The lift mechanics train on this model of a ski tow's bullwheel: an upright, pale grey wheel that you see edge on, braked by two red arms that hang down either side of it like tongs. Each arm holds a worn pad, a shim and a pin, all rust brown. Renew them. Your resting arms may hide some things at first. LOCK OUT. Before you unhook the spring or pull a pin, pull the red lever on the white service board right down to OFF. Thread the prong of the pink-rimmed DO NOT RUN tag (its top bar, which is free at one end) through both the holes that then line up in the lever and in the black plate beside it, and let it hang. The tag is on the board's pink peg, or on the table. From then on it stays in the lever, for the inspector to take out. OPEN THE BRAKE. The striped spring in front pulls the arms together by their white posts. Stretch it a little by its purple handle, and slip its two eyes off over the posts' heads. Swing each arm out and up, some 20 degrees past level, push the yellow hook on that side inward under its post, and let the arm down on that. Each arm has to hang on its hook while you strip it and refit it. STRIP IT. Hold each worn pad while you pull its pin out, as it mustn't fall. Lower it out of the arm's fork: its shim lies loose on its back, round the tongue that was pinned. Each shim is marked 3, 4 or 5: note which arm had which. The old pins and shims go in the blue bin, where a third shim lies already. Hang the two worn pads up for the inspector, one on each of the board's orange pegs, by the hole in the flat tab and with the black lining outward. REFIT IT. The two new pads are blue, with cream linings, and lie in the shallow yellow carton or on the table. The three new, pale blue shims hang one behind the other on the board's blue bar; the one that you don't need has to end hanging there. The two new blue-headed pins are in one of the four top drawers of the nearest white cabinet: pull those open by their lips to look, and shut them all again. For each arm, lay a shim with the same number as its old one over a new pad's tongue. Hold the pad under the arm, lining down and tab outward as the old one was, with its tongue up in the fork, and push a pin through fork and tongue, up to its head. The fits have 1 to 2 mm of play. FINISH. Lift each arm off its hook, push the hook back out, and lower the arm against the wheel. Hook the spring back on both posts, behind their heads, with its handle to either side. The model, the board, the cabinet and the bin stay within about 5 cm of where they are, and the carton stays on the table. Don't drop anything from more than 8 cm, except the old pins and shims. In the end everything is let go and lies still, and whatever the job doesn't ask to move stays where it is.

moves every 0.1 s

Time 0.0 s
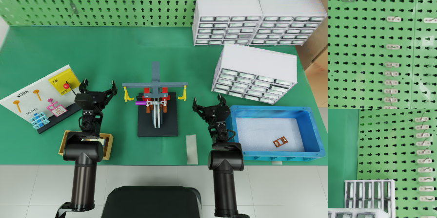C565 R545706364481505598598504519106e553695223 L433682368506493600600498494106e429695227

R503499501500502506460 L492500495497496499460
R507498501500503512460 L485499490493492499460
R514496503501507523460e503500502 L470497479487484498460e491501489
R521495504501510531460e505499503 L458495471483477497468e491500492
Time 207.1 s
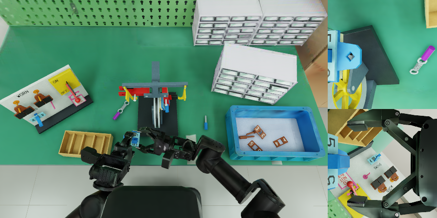C565 R469713312403507524512427567070e575685242 L468707305528565570512425565082e399686205

L487483489507511492500
R500498500494501501490 L480489499511517489500
R501496501488502501490 L480495508514522486500
R502492500477503502490 L472500515515523486500
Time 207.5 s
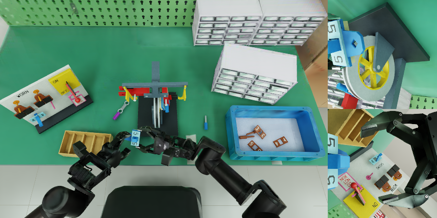C565 R469712313404510525514437577070e576685241 L465701305561543567510412547082e378668203

R502489501469504503490 L471502517514523486500
R501487500466504503490 L474504516513521487500
R502486500465505502490 L477502517512519487500
R502485500469505502490 L483502515509514490500
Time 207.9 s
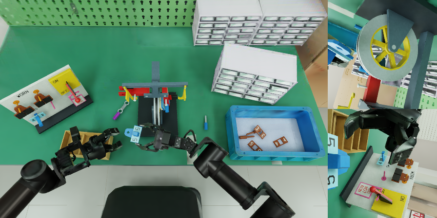C565 R470708314405520525522484596070e581685237 L456701310586516549502404527082e374663214

R502485500472504503490 L488500514507511492500
R501489501478503502490 L493499509505508495500
R501490502483502501490 L494499509504504497500
R501492502489502501490 L498500504502502498500
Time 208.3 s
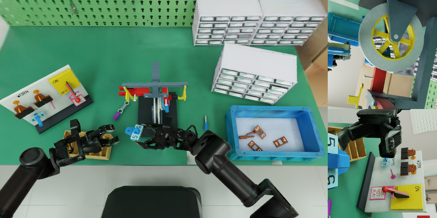C565 R471706314406526522526514596070e582684238 L454701313591507541498402521082e378667222

R500492502493501501490e495502500 L500501502
R499496500496500501490e495503499
R498496500
R498499499
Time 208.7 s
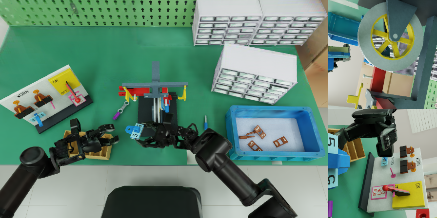C565 R472704314406526521527520594070e581684238 L454701313591506541497402520082e378668223

R498499499
hold
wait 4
L508503503500501499460
L516505507501501498460
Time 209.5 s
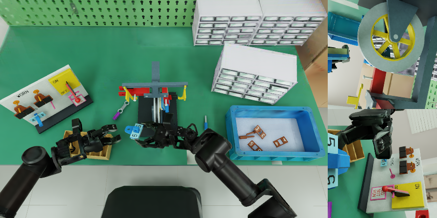C565 R471704314406526521527520594070e580684238 L456702314591505540497402520062e379669224

L522504509501501499460
L524502511500501499476
L518501508500501499487
L512500505500500500495
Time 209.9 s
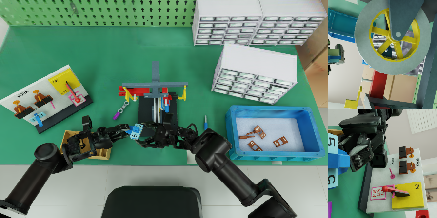C565 R471704314406526521527520594070e580684238 L464703317592504539496402520029e384673228

L504501503
L502499500
hold
hold
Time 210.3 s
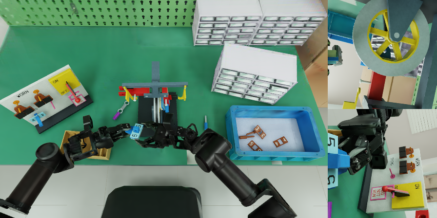C565 R471704314406526521527520594070e580684238 L464703318592505539496402520028e385674228

L501499500500500500472
L501499500500500500472
L500499500500500500484
hold
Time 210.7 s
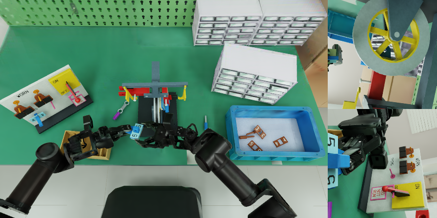C565 R471704314406526521527520594070e580684238 L465703318592505539496402520005e385674228

hold
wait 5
R500500500500500500521
R500500500500500500521
R500500500500500500518
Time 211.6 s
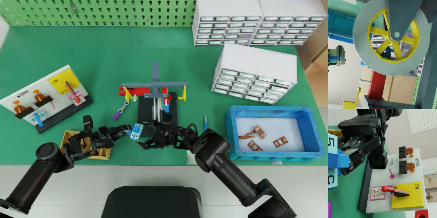C565 R471704314406526521527520594084e580684238 L465703318592505539496402520005e385674228

R500500500500500500505
hold
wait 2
R510498498
R520495496
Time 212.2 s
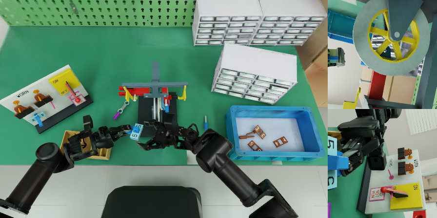C565 R473702313405525521526520594089e583684237 L465703318592505539496402520005e385674228

R536497496500504498500
R546499496500508497500
R554511502499517495500
R557520508498524493500
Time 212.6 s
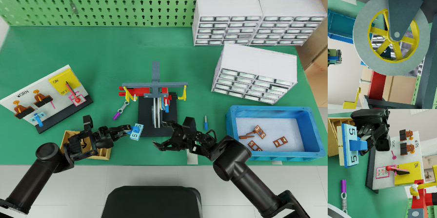C565 R492703315412530538544518588089e593681227 L465703318592505539496402520005e384673227

R558525507498527493500 L489501505503497503496
R559525508498528492500 L478502509506493506495
R559526507497528492500 L461501519510487510495
R559525507497528493500 L451502524513483513496
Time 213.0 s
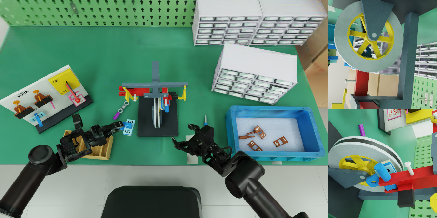C565 R517712320439539569578513561089e599679212 L453704324585510553506401509005e382672224

R559525507498528493500e494505468 L457498537512482510496
R559525508498528493500e488508472 L469494545511484505495
R553523507498526494500 L496488547506491496495
R550522507498524494500 L517484546501497489495
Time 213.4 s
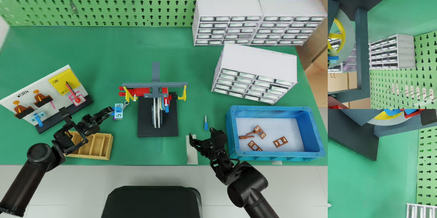C565 R540721324474545586596505526089e595681203 L444702341573505568507400500005e384673226

R539517505498519495500 L522478533500500491495
R529513504498514496500 L513475522500500495496
R521509503499510497500 L505479511
R517507503500508498500 L503485504
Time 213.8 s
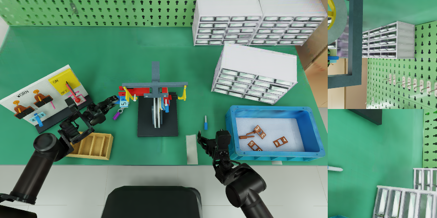C565 R551725326493547588600501507089e591684201 L449694348574501568501400500005e388675233

R510505501500504499500 L501491501e503503500
R504503500 L500496501e503503500
R502502500
R501502500
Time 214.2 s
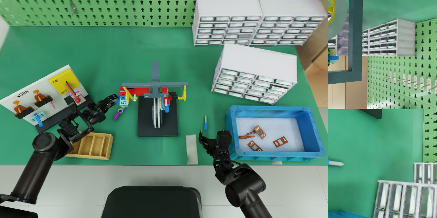C565 R552726326495547588600501505089e591684201 L449692348574500568501400500005e389676233

R501501500
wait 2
R501501500500500499460
R501501500500500499460
R500500500500500500460
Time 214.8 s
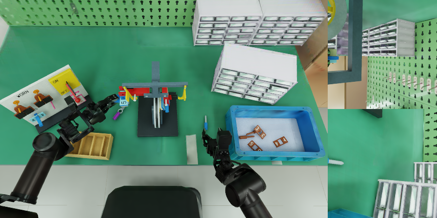C565 R553726326496547588600500505054e591684201 L449692348574500568500400500005e389676233

R500500499500500500474
R500500499500500500486
R500500500500500500494
hold
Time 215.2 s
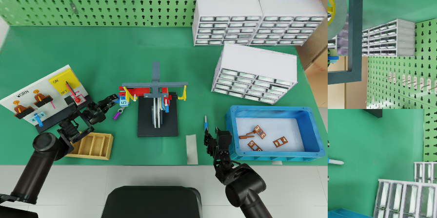C565 R553726326496547588600500505034e590685201 L449692348574500568500400500005e389676233

hold
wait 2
R499509504500502500500
R498518508500504500500
R495531514499506501500
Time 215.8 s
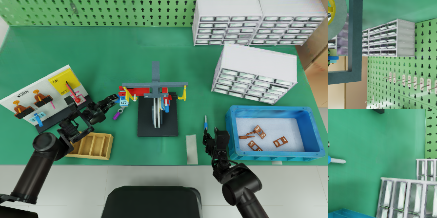C565 R553731329499547588600500501034e587687203 L449692348574500568500400500005e389676233

R494538519499508501500
R495532519500505500500
R496523518
R500514515
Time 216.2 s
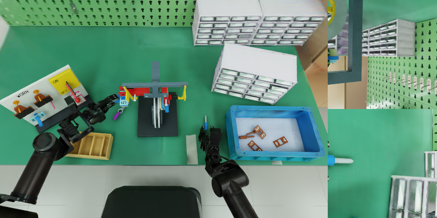C565 R552743335504547588600500495034e579691209 L449692348574500568500400500005e389676233

R499509511
R499503506
R499501502
hold
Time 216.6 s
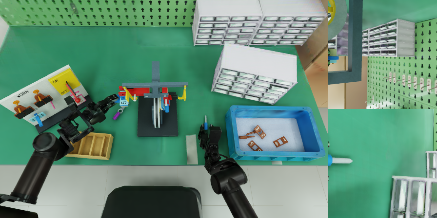C565 R552745337505547588600500495034e577692211 L449692348574500568500400500005e389676233

hold
R499500500500500500466
R499500500500500500466
R499500500500500500478
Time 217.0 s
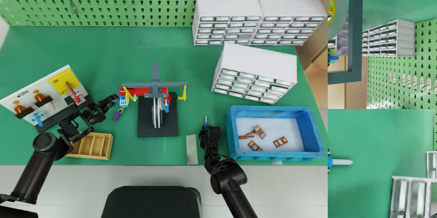C565 R552745337504547588600500495014e577692211 L449692348574500568500400500005e389676233

R499500500500500500486
R500500500500500500486
R500500500500500500486
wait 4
R500489500
R500479500
R496469499499498504490
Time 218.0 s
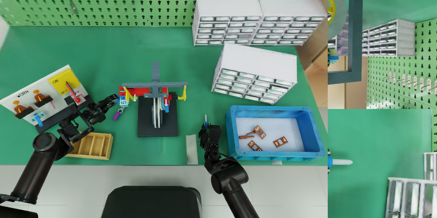C565 R550740337503548588600501496014e579691210 L449692348574500568500400500005e389676233

R491467496498495507490
R478464490495488515490
R465465483492483523490
R463461481491481526490
